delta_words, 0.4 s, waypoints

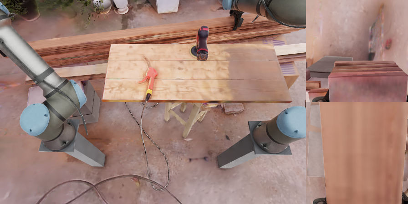R 511 923 1036, 0 100 0, 13 0 -99, 78. L -919 935 836, 0 100 0, -14 0 99, 78. Camera 1595, -2 89 45, 100 2 0

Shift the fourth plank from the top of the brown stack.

R right 27 down 3 away 15 ccw 1 close 15 L right 32 down 1 near 7 ccw 1 close 15
